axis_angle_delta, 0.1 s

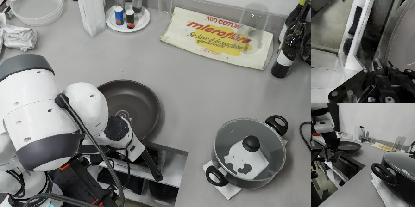R 339 -22 42, 23 28 -93, 59 73 36, 7. Camera 7 -547 1151, 40 43 -81, 73 -68 1

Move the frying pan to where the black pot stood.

position: 0.0 0.0 0.0; rotation: -0.68 -0.05 0.74 0.2; gripper: 0.3
